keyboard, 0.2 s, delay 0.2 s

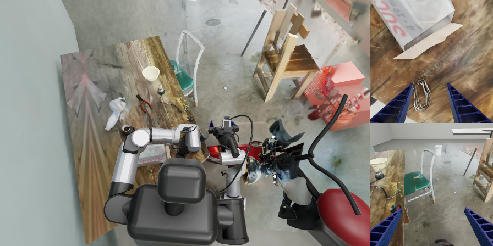R 227 994 640, -8 25 96, 100 0 9, 103. L -15 1138 485, -29 95 10, 35 1 94, 58. Camera 1185, 1 85 53, 100 -2 0

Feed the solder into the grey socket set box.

L> d11 f1 s11 e5 x1
